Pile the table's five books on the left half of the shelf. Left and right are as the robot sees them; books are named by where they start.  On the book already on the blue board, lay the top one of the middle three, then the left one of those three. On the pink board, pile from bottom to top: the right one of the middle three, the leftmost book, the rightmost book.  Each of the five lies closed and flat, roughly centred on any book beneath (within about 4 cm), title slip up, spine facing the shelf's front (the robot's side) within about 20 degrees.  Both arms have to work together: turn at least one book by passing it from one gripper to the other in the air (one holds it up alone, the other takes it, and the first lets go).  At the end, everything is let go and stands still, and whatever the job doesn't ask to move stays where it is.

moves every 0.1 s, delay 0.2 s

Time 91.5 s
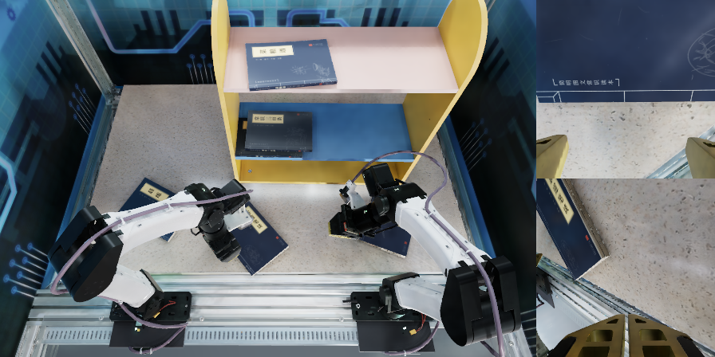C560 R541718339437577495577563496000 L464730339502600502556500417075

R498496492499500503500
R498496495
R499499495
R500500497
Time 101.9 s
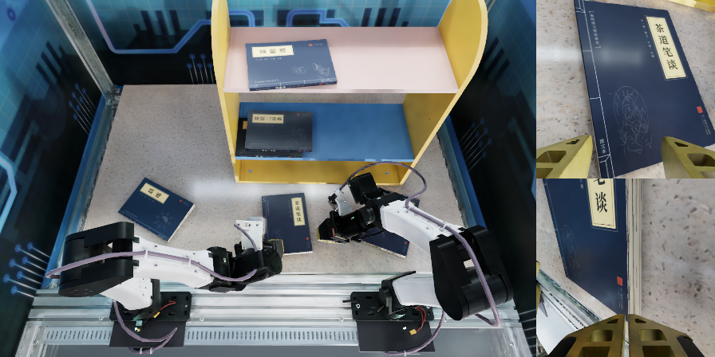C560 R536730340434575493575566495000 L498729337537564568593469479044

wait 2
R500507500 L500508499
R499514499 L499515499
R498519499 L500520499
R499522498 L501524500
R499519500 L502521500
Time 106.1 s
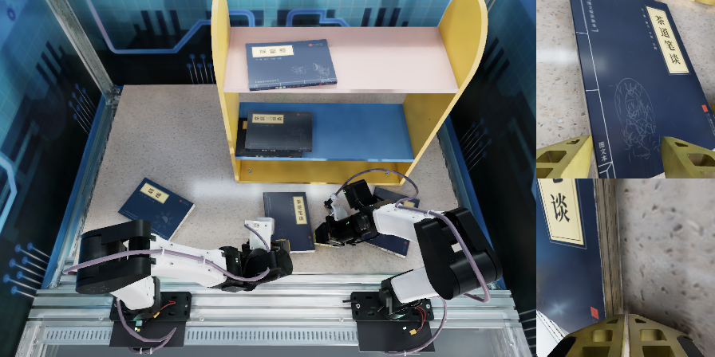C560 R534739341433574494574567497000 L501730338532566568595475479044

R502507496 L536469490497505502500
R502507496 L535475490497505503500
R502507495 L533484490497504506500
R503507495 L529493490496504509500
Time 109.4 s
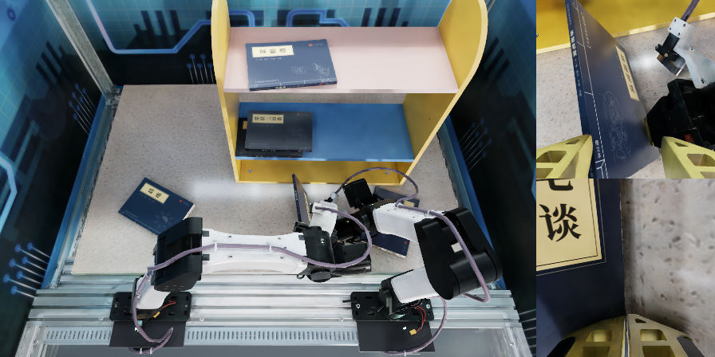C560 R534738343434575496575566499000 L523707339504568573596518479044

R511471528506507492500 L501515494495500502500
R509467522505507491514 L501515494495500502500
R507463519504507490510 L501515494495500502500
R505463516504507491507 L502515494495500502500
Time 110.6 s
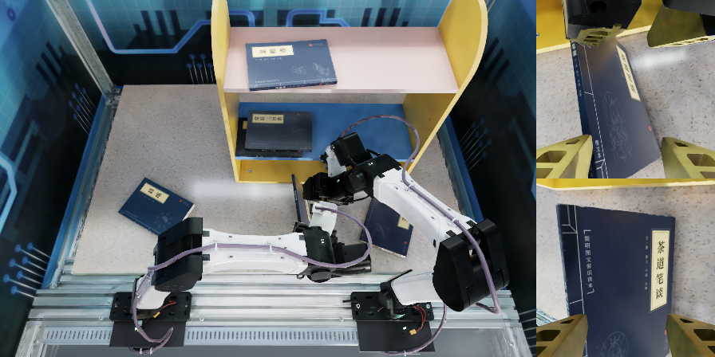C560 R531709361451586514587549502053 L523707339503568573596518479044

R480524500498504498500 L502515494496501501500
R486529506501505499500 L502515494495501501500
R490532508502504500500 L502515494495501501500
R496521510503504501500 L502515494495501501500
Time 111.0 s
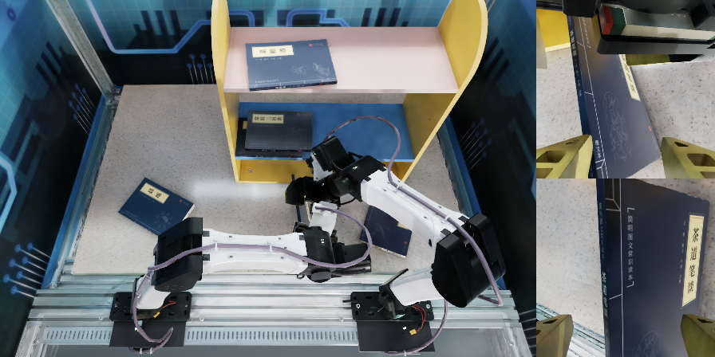C560 R523711357453588510588547501068 L523707339503568573596518479044

R500511512504503502500 L502515494495500501500
R513498512505502502492 L498501497499500501500
R527492512504502501492 L495487499502500502500
R534489510504502501485 L483481494500500495500
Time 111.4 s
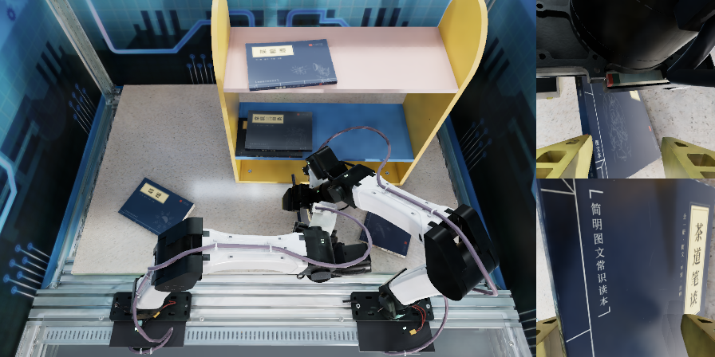C560 R522719357454588510589547499066 L523707339503568573596518479044

R536487506503500501490 L472475490499500488500
R524492497501498500495 L472475492499500487500
R515494493499496500500 L472471495499499481500
R510495491498496500500 L474476496499499479500
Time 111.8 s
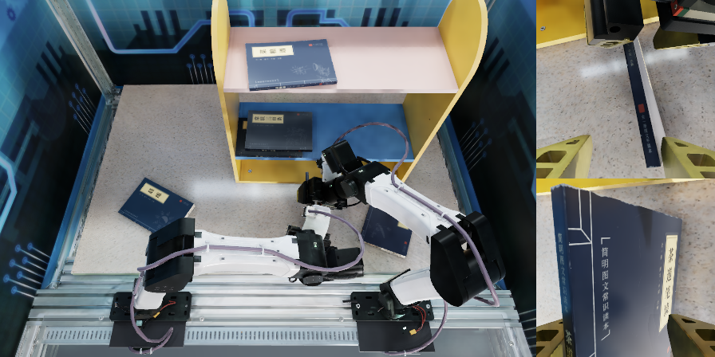C560 R531716362454587517588547497051 L517707336504570572596518478044

R510494492499497501500 L471485496499499482500
R508492495499498502492 L484485498500499485500
R506491496500498502492 L499486501501499488500
R502491495500498502488 L505490502501500491500
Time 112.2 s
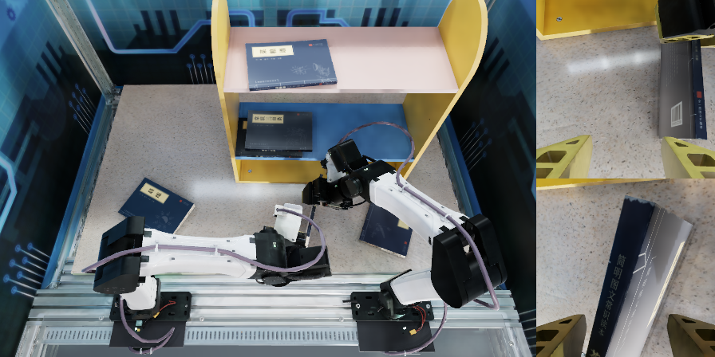C560 R534716361455588515589546498049 L506703334512570570597505478044

R500490496500499502492 L503493502501500494500
R499489497500499502461 L501493502501500495500
R500489498501499502465 L500492502501500496500
R500487499501500502486 L499492502501500496500
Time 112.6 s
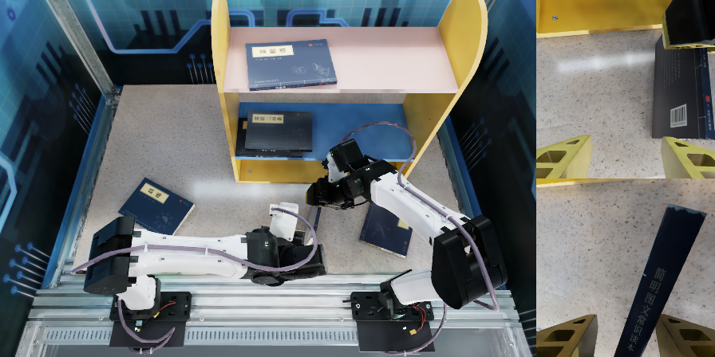C560 R534717361455588514589545498025 L506702334516570570598500478044

R500486500502500503493 L499493502501500497500
R500481501502500503493 L499496502
R499476501502500503493 L500499502
R501471502502500503493
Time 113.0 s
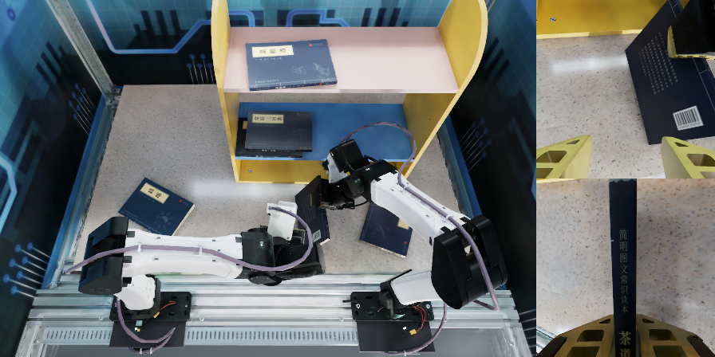C560 R535717360456589513589545497008 L507700334519569570598496478044

R502468503503500503493
R503469502503500503493
R503472500503499503493
R504475500502499503493
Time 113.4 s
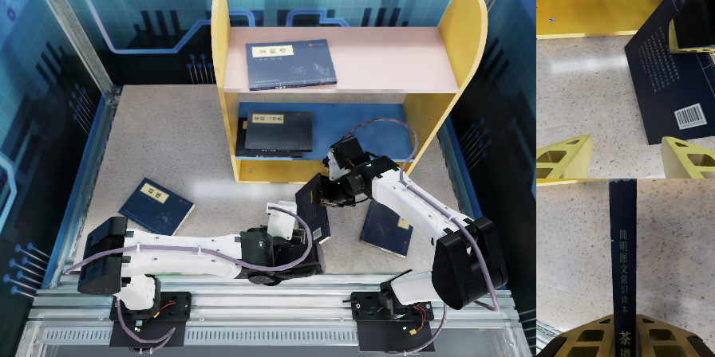C560 R535713360456589512589545497008 L507700334519569570597495478044

R504475500502499503493
R504475501503499503493
R503474501503499504493
R502477500503499504493
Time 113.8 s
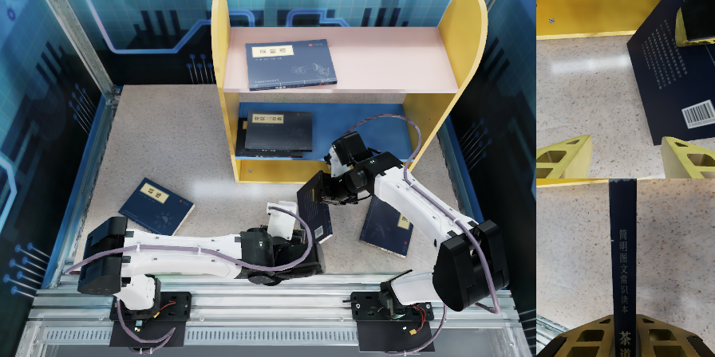C560 R535710360456589512590544497008 L507700334519569570597496478044

R502480501503499504493
R500482500503499504493
R500482501503499504493
R500482501503499504493
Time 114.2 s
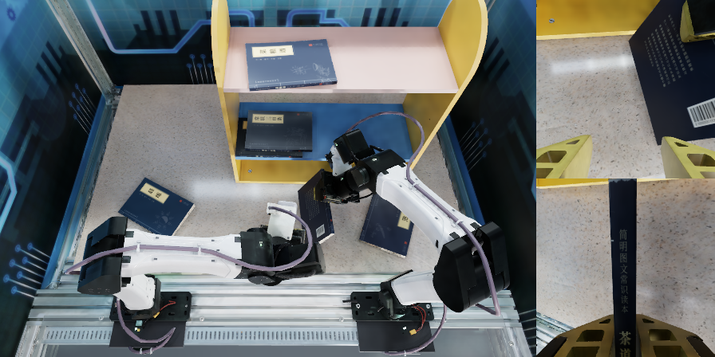C560 R536708360457589512590544497008 L507700334519569570597496478044

R500482501503499504493
R499484501503499504493
R499490500502499503493
R499497500
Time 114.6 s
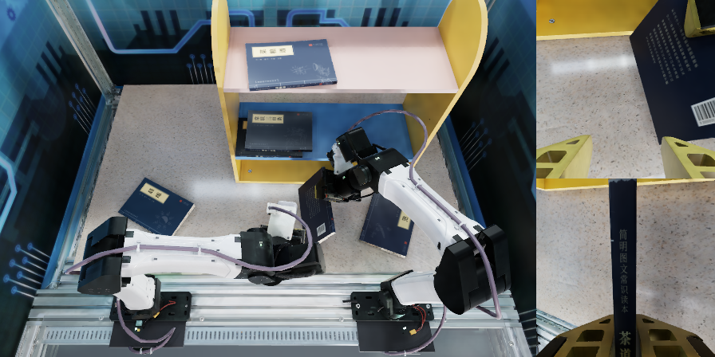C560 R536705360455588513589546498008 L507700334519569570597496478044

hold
hold
hold
hold
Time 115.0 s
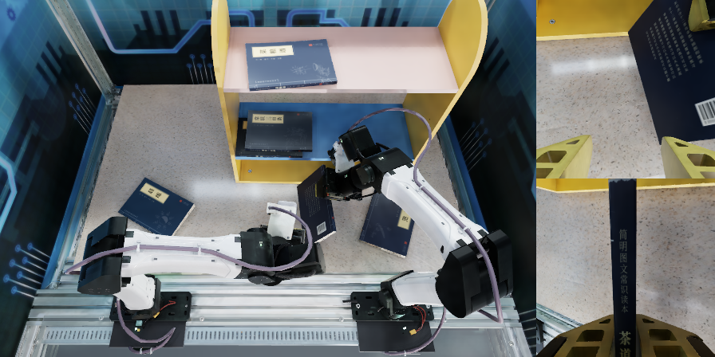C560 R536704360453587514588547499008 L507700334519569570597496478044

R499493500502499498493 L486505505497496501500
R499484500504497497493 L473508511495492502500
R499478500506496495493 L462511515492489502500
R500482499508494493493 L456508516490487500505
R500489496510492490493 L454505513488487499505
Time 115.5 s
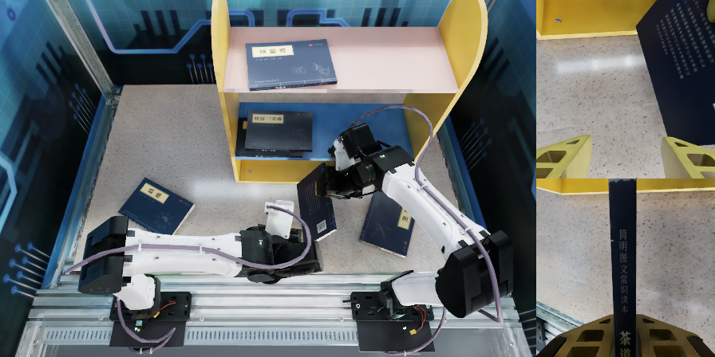C560 R536700361453587515588548501008 L503703336514570570598498481044

R501493495511491488493 L455505510488487499500
R501494497513491488493 L454508509487487500500
R502493499514491487493 L453511508486488501500
R502493501515491488493 L454511507486488501500
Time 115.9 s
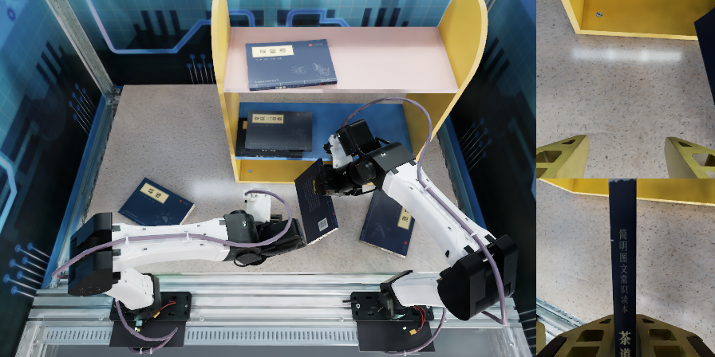C560 R534696360456588518590543512008 L491705343504574567600498495048

R502493502516491487493 L455510507487488500506
R502492502517491488493 L456510506487489500506
R501492503517492488493 L456510506487490501500
R501492504517492488493 L456509505486490501500
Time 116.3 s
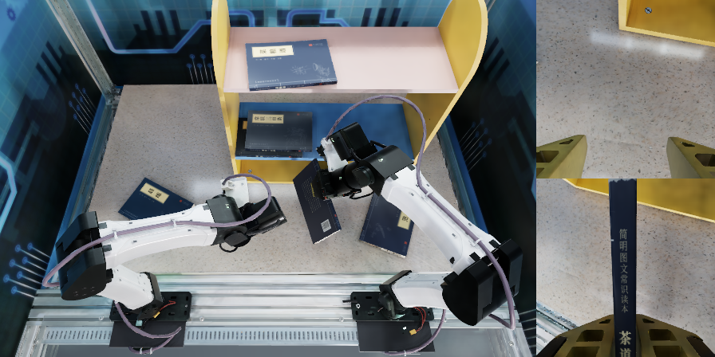C560 R533694359461589523591533526008 L477708348493580559599500511052

R501492505518492488493 L457509505486491501500
R501492507518492488493 L458510504486491500500
R500491507519492488493 L459510503487492499506
R500491508519492489493 L460510503487492499506
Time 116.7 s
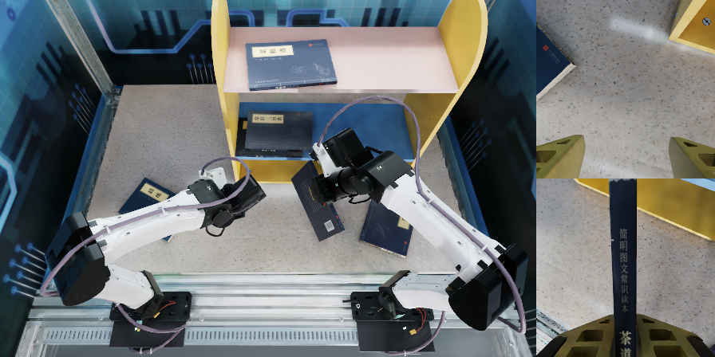C560 R532692358466590529590521539008 L464712354484585550597504525053

R499491509519492489493 L462509503488492498500
R499491510520492490493 L463508505488492495500
R498491510520492490493 L463510505489492494500
R498491510520492490493 L465510506490492492500
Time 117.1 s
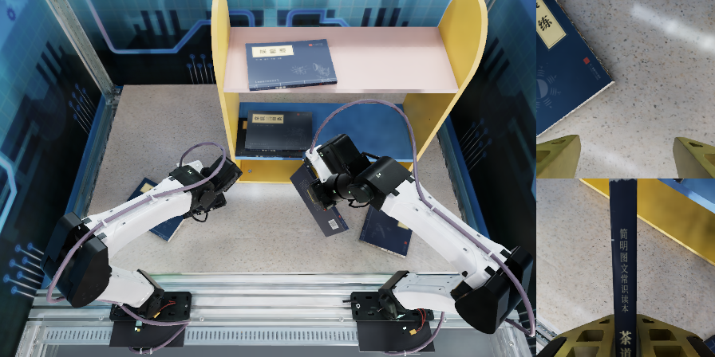C560 R532689357471589536586507551008 L450714358476589539592508538059

R498493510520493490493 L468511507491493491506
R499494510520493490493 L470511510493493489506
R498494510520493490493 L472513512493493489500
R498491511521493490493 L473513514494493488500
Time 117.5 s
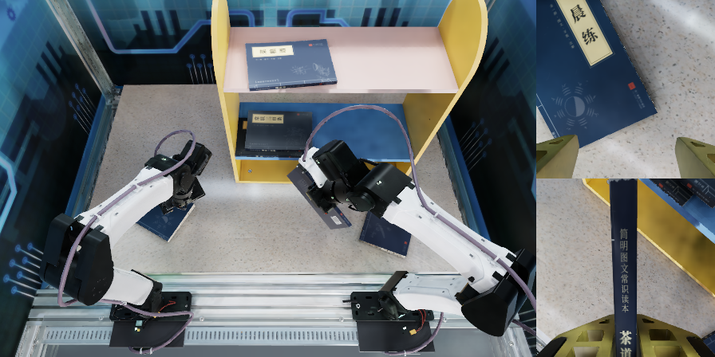C560 R530687357473586544579494561008 L435717361474593528586509550063

R497490511521493490493 L474512516495492487500
R497490511521494491493 L475508519497492487500
R497490511521494491493 L475504524499492487505
R497489510522495490493 L475502528500492487505
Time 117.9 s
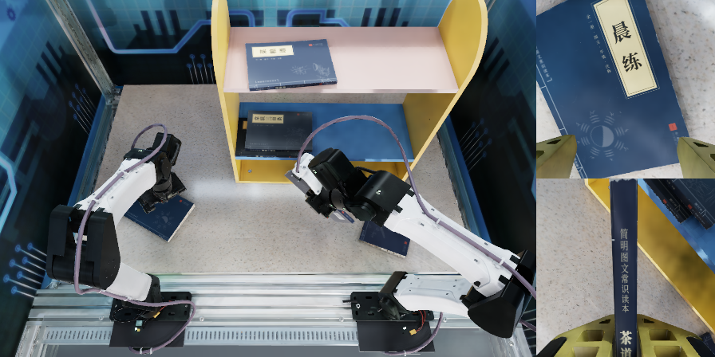C560 R529685356475582551570479568008 L422722363477596515579510560064

R497488510522496490493 L474502528501492487500
R497487510522497490493 L473503526500491487500
R498486511522498490493 L472503525500491487500
R498485511522499490493 L472502525500491487500
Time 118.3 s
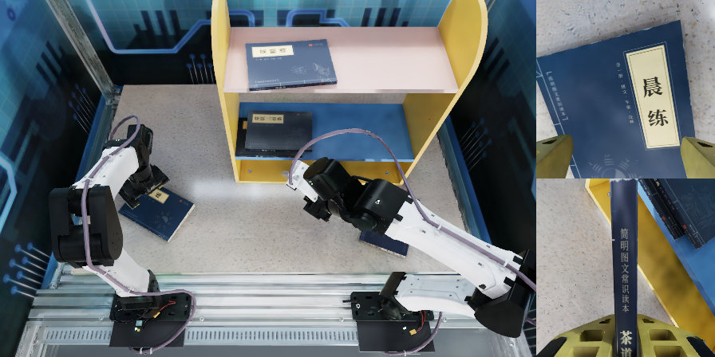C560 R527683356477577559560463571008 L410726368482598508571507570069

R498484510523499490493 L472503523499491487506
R498484510523500490493 L472503520498490487506
R499484509523500491493 L474504516496490487500
R499482509525500489493 L487501508497494489500
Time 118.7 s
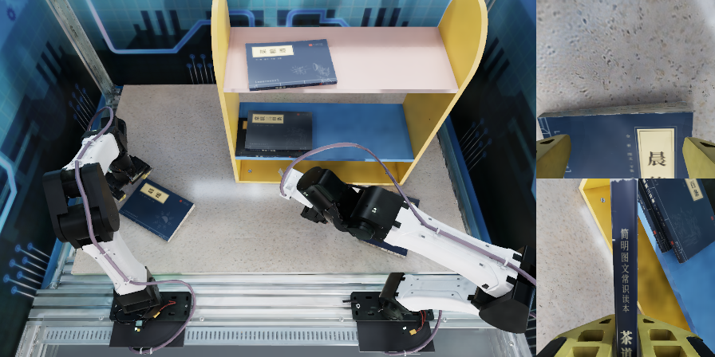C560 R525680355480571568549448570008 L398729376488599506562502578073

R498480508527499488493 L500498502498497491500
R497478507528499487493 L510495497499500492500
R498476507529499487493 L511494498499500492500
R498475507530499487493 L511494500500500493500
